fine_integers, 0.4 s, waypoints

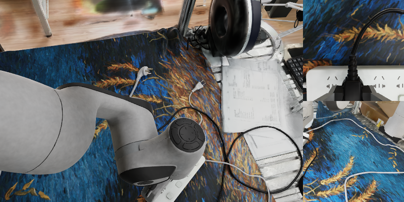R 623 -141 75, 1 -3 -100, 81 59 -1, 20. Camera 481 -280 820, 17 43 -88, 97 -23 8
62318,-14112,7540,14155,27757,-356,2032

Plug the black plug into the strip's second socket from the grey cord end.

62768,-14044,6899,14098,27726,-306,45
